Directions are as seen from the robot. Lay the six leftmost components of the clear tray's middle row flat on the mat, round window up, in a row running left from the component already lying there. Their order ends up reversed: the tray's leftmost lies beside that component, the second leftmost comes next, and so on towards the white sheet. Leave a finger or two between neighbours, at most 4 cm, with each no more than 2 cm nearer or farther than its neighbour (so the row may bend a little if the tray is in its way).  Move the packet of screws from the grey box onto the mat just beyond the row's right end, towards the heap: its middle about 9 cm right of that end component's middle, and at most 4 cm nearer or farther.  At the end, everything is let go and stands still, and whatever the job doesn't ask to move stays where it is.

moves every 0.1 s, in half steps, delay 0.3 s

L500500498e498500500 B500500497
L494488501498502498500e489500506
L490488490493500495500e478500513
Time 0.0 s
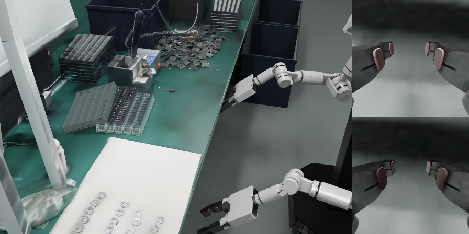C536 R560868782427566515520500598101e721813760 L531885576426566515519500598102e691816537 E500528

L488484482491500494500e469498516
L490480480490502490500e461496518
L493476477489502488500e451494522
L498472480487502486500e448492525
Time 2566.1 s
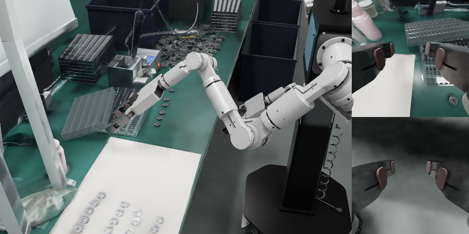C536 R577892771423564503501496600101e718769738 L437771611428568509519507598101e562744552 E500528

R625520443500458478500e539454594
R586516469499476484500e523468557
R536508487499490494500e508488521
R507502503
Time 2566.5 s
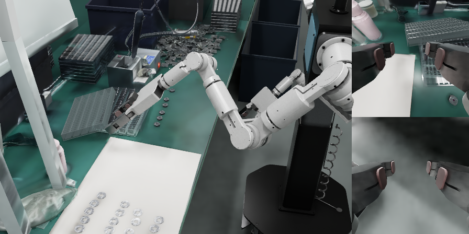C536 R600892757435573477465498594101e729762759 L437771611428568509519507598101e562744552 E500528

hold
hold
hold
R495492495498496502500e499500506
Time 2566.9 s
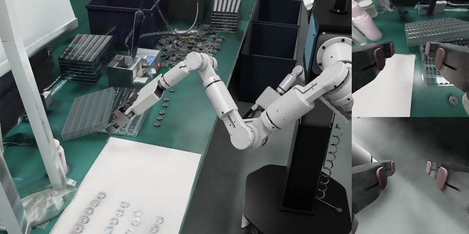C536 R605893756439575474460500592101e731759766 L437771611428568509519507598101e562744552 E500528

R484470479495484505500e491500526
R474440462492472510500e482496553
R472410453487460515500e474492573
R484388448485454517500e465488582
R497374456485452519500e466478586
R511372463487452519500e463476583
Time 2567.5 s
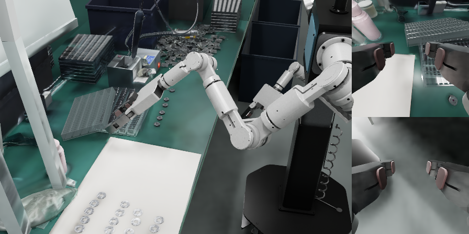C536 R601880747441567456442503582101e728758774 L437771611428568509519507598101e561744553 E500528

R522384475489458516500e467474572
R524406487490468512500e474476556
R519444492495482507500e486484533
R506480501500494502500e496492513
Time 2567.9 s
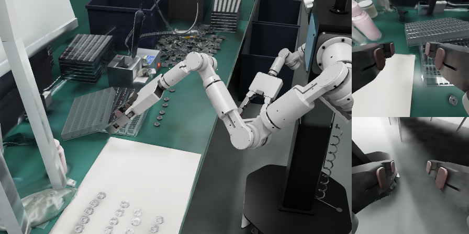C536 R603853737452553430418501557101e721754790 L437771611428568509519507598101e562744552 E500528

hold
hold
hold
hold
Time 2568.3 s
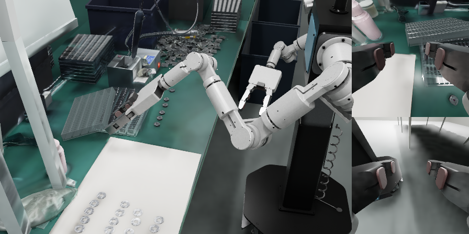C536 R604845737457550425413499550101e718751796 L437771610428568509518507598101e562744552 E500528

R467420500489500506500e492496512
R425238490469494516500e483478540
R446296494478494512500e488482533
R481274487479486516500e489476535
R507248474474482513500e489472537
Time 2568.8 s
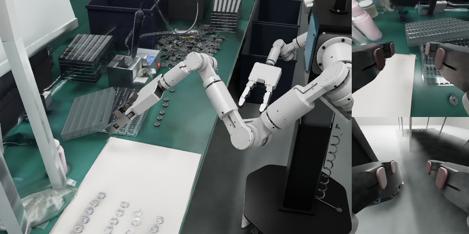C536 R598820735456539419413502549101e717750799 L437771611428568509519507598101e562744552 E500528

R506372491492490510500e496484519
R502484498
hold
hold
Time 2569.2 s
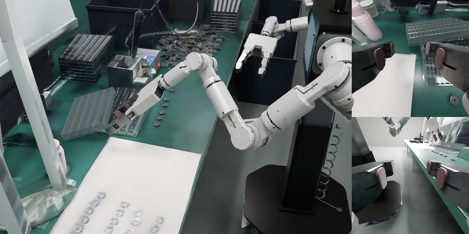C536 R595779732461524411408499540101e714745805 L437771610428568508518507598101e562744552 E500528

hold
R491494496
R482486491500504500500
R482484489
R481484487498502500500
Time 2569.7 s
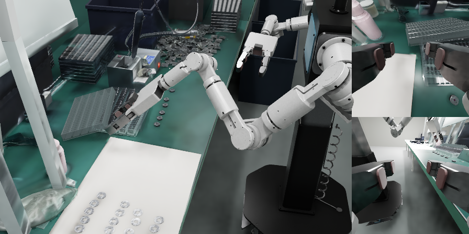C536 R595780732461524411408500540101e714745806 L437771610428568508518507598101e562744552 E500528

R480484490498504500500
R482484489
R484484489500502500492
R482484489500504500492
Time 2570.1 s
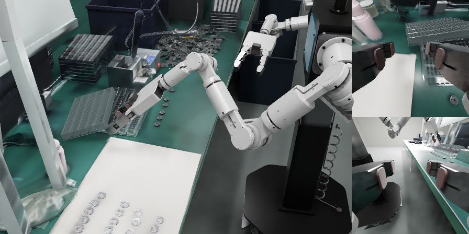C536 R590776729458524412410500543101e714746805 L437771610428568508518507598101e562744552 E500528

R482484489
R482484489498504500500
R482484489
R484486489
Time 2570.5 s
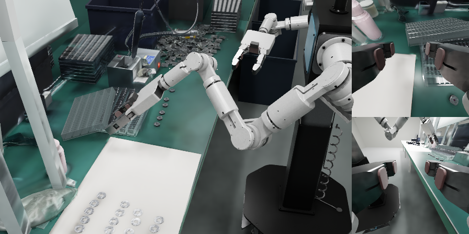C536 R587773727456524413411500545092e713746805 L437771610428568509518507598101e562744552 E500528

R482488489500504500494
R480486490500504502494
R481484487500502502500
R481488487500504500500
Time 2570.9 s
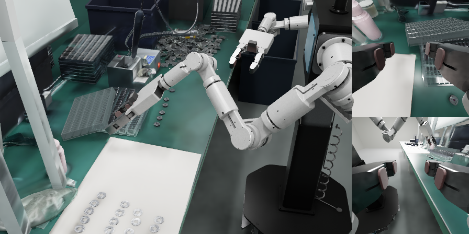C536 R582769725453523415412500548086e712747805 L437771610428568509518507598101e562744552 E500528

R479486488
R484488489498502500500
R481492487498504500494
R479494486500504500494
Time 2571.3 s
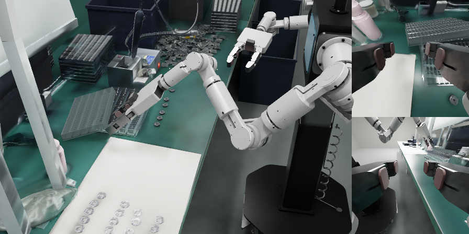C536 R578767723451523416413500550086e711748805 L437771610428568509519507598101e562744552 E500528

R477494486
R477494486500502500500
R477494486498504500500
R481494485
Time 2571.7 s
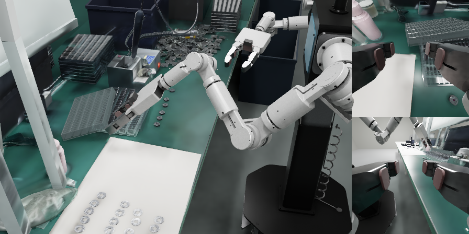C536 R573766720449522417414500552079e709749805 L437771610428568509519507598101e562744552 E500528

R481496485500504500493
R477494486500504500493
R479494486498502500500
R477494486500504502500
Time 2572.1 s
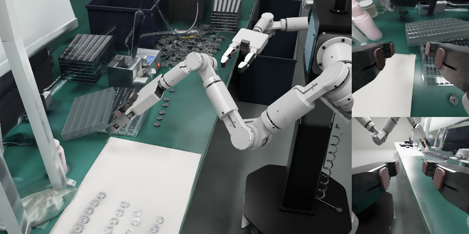C536 R568765717447522418416500554070e707751804 L437771610428568509518507598101e562744552 E500528

R477494486
R483494485498502500500
R479494488498504500494
R477494486500504500494
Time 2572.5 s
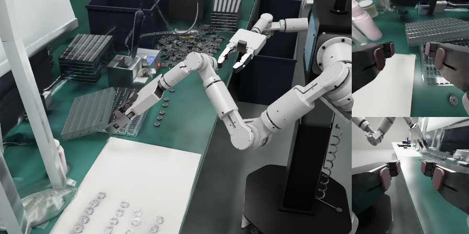C536 R564764715445522419417499556071e704753804 L437771611428568509519507598101e562744552 E500528

R477494484
R479494484500504500500
R477494486
R481494487500502500500
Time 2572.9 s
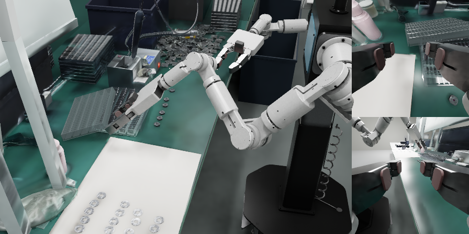C536 R559763712443521421419500558065e701754803 L437771610428568509519507598101e562744552 E500528

R479494488500504500493
R477496486500504500493e486512492
R479496484500504500500e484512491
R477494484
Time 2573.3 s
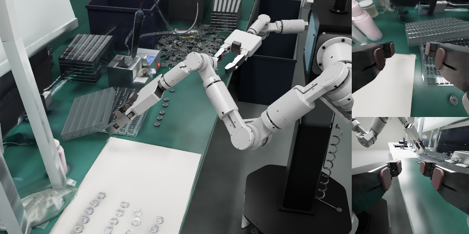C536 R554762709440522423421500561057e698755803 L437771610428568509518507598101e562744552 E500528

R479496484500504500500
R479496488
R481496485500502500494
R479498484502504500493
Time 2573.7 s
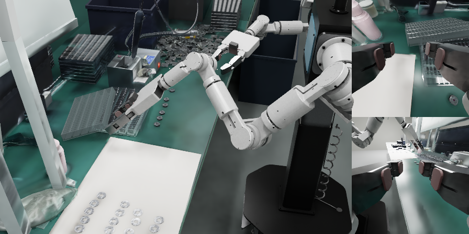C536 R548761706438522425423500564058e694757802 L437771610428568509519507598101e562744552 E500528

R479498484502504500500
R479498484500504500500
R477498484e482512491
R481500485500504500500
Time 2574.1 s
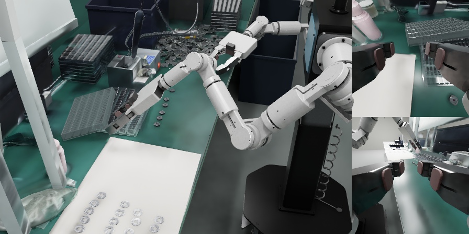C536 R544761702436523426424500566051e691758802 L437771610428568509519507598101e562744552 E500528

R479498486500504500495
R479500486500504500494
R477498484
R477500484500504500500
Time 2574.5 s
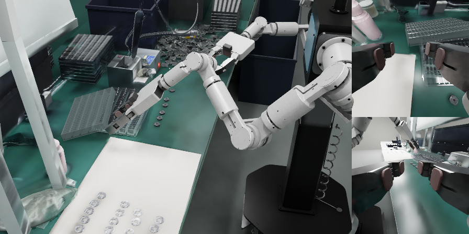C536 R540761699434523428426500568042e686759802 L437771610428568509519507598101e562744552 E500528

R477498484
R481498485502502500500
R481498485500504500500
R479500484e481510487
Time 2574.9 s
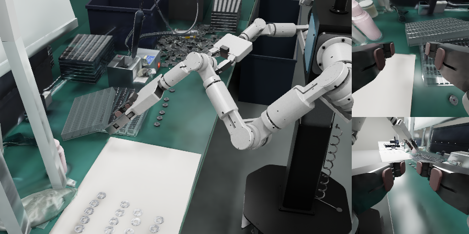C536 R535761696432523430428500570044e682760801 L437771610428568509519507598101e562744552 E500528

R479500484500504500500
R476496482
R479502484500502500500
R479498486
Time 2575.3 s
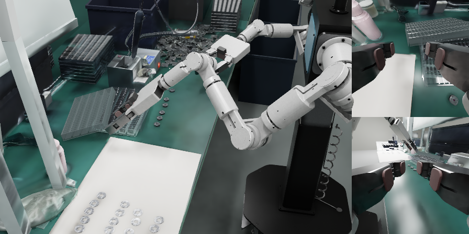C536 R530762694430523433431500572044e677761800 L437771610428568509518507598101e562744552 E500528

R479500486500504500500
R477498484
R478498482500502500500e478514480
R477500484e479516478
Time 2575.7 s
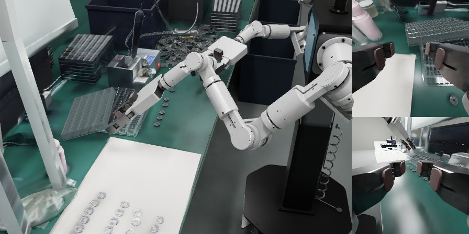C536 R524761690428523435433500574044e671762798 L437771610428568509519507598101e562744552 E500528

R477498484498504500500
R479498486
R481498485500502502500
R479498484500504500500
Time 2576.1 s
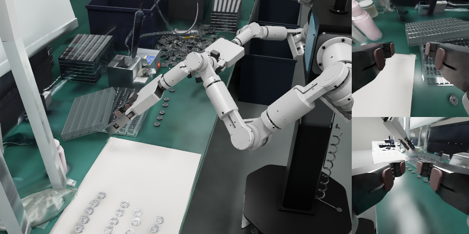C536 R520761687427523436434500575044e667764795 L437771610428568509519507598101e562744552 E500528

R477500484
R477498484500504502500
R477498484
R480498483500504500500
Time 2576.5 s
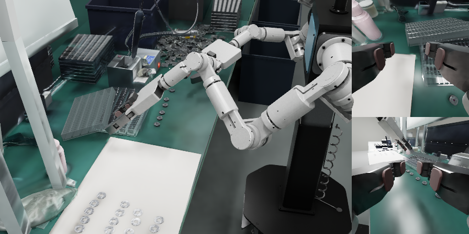C536 R515761684425523438436500577044e663766792 L437771610428568509519507598101e562744552 E500528

R479498486e481516465
R477496484500504500500
R476496482500506498500
R477498484502506498500
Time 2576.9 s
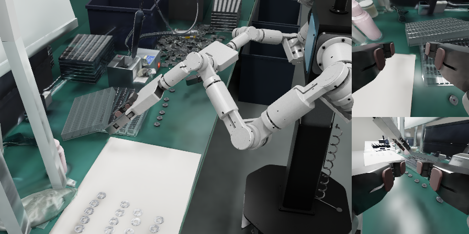C536 R510762680423523440439500579044e658768785 L437771610428568509519507598101e562744552 E500528

R476496482502506500500
R479496484
R481498485500504500500
R479498486502506498500
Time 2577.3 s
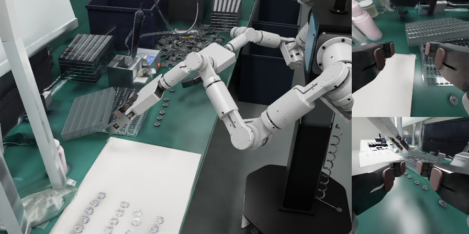C536 R505762677421525444442500582044e654771779 L437771610428568509519507598101e562744552 E500528

R476496482502504498500
R476494482500504498500
R477498484502506498500
R481498485
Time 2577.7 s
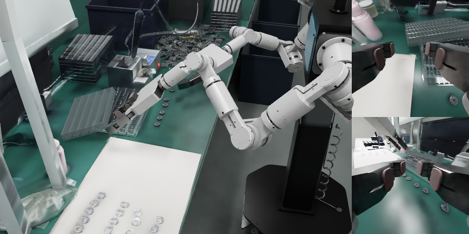C536 R501762674419526447445499583044e649772772 L437771610428568509519507598101e562744552 E500528

R483496485500502500500
R479500486500504500500e486504462
R477498484500504498500e486504458
R476498482500504498500
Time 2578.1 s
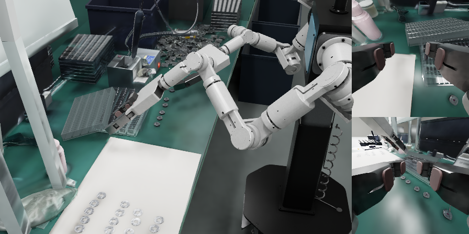C536 R495762671418528450448499585044e644772764 L437771610428568509519507598101e562744552 E500528

R476498482500504500500
R481498485
R479500486500504500500
R475502487
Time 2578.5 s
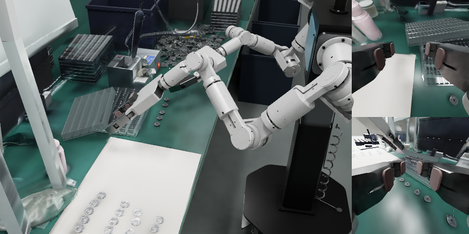C536 R491762669417529453451499587044e641772758 L437771610428568509519507598101e562744552 E500528

R477500484500504498500
R477500488
R477496484500504500500
R477500488
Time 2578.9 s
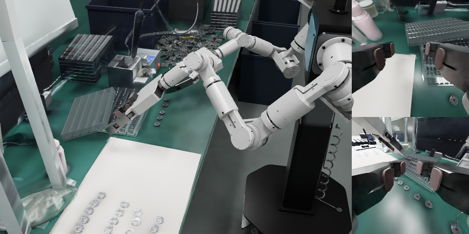C536 R486762666415529456453499589044e638772753 L437771610428568509519507598101e562744552 E500528

R479500486498504500500e479490498
R475502488e473486507
R476504490502504500500
R478504492
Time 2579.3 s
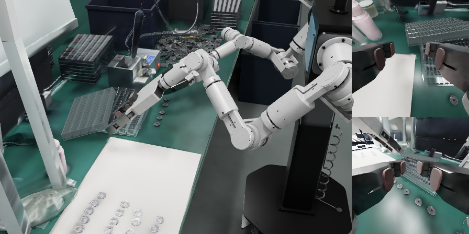C536 R480763663414529458456500590044e633770750 L437771610428568509519507598101e562744552 E500528

R478500494502506500500
R480502492502506500500e425456574
R481502496505506503500e431440577 Le496506503
R482502502505504503500e445442554 Le496504503
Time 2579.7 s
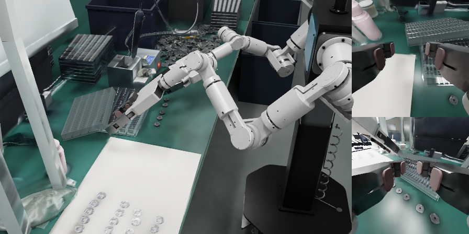C536 R476763661414531460458503591044e623764757 L437771610428569508518507598101e561746553 E500528

R484500499505504503500e459430541 L500492500e503494506
R485502497e468416533 L502488500e509482502
R485500499e479414527 L502484502e509470496
R490500500e483422516 L502482498e507468496
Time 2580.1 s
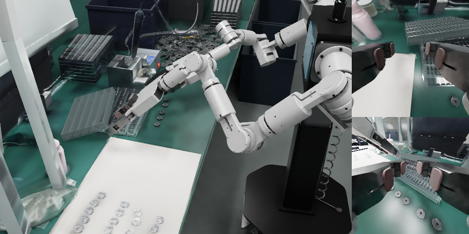C536 R472764660413531463461501592044e609754769 L437773611428569509519507598101e559749553 E500528

R490498500502502502500e483430509 L500486498e507474496
R489498498e484440503 L500492500e507480496
R489496498e490446500 Le513484495
R494500499500502500500e494448499 Le513482495
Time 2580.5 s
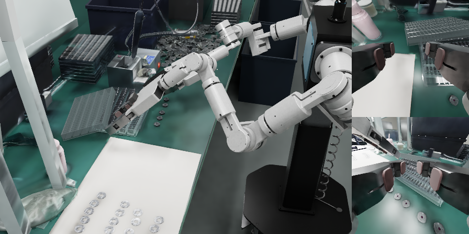C536 R470763659412531463462500592044e602741773 L437771610428569509519507598101e559749554 E500528

R494498499e493450495 Le511480494
R493500497e495454495 Le513482493
R494500499e497456494 Le513482493
R494498499e496458493 Le513480493
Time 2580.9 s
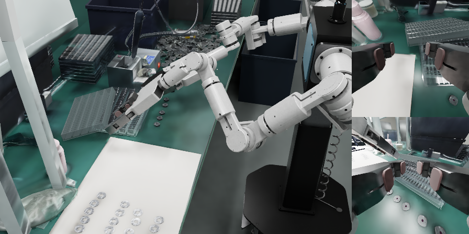C536 R469764659412530464463500593044e597732774 L437771611428569509519507598101e558749554 E500528

R494498499502502500500e498486490 Le506490497
R496500499e498490490 Le506490499
R497498494
R495498497
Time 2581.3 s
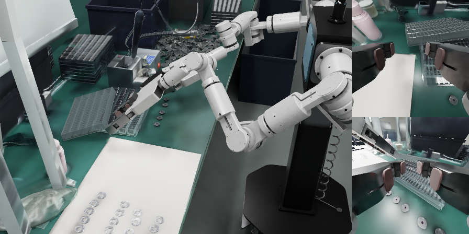C536 R467764659411531465463499593044e595728774 L437771611428569509519507598101e558749554 E500528

R495498497
R496500499
R496500499500502500500
R496498499e498490492
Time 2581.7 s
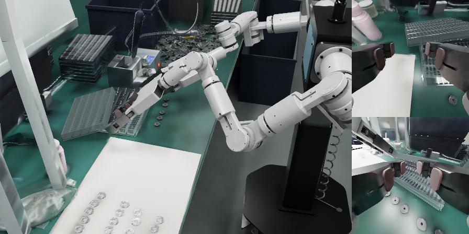C536 R466764659411531466464499593044e595728772 L437771611428569509519507598101e558748554 E500528

R499498496
Re502488500 Le504492497
Re502488500 Le504492497
Re502488500 Le506492497
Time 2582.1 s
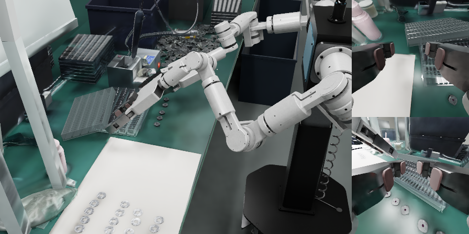C536 R466764658411531466464499593044e595728771 L437771611428569509519507598101e558748554 E500528

Re502486500 Le506492497
Re502488500 Le506492497
R500500498e500502500
R501504494500498498500e502508498
R504508487502496498500e503514495
R505508483501494496500e505520493
R507510474501492494500e506526491
R505510473501492496500e507530486
R506510468501490496500e509534486
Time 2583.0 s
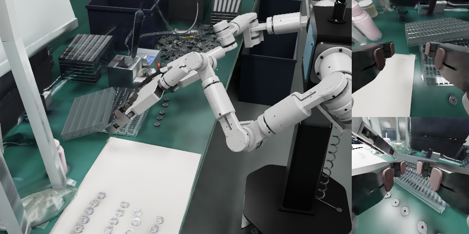C536 R466765656413533464461498592044e595730770 L437771611428569509519507598101e558749554 E500528

R508508468499488494500e511538486
R506502468497488494500e515542485
R504498469495488497500e517544482
R503496473493488497500e519544482
